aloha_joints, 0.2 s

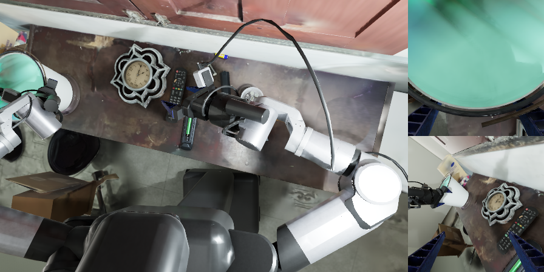R joints -63 -72 62 -122 -92 17 -53, 388 17 279, 35 85 -40, 46 -53 -72, 103. L joints 53 135 31 -107 67 57 -33, 391 529 199, 25 59 -77, 92 -40 0, 103. Camera 296 -200 1038, -4 17 -98, -1 -98 -17
[0.928, 2.365, 0.538, -1.875, 1.172, 0.987, -0.577, 1.00, -1.093, -1.253, 1.076, -2.132, -1.607, 0.300, -0.927, 1.00]

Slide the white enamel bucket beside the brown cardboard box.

[0.929, 2.364, 0.537, -1.872, 1.166, 0.986, -0.576, 1.00, -1.093, -1.253, 1.076, -2.132, -1.607, 0.300, -0.927, 1.00]
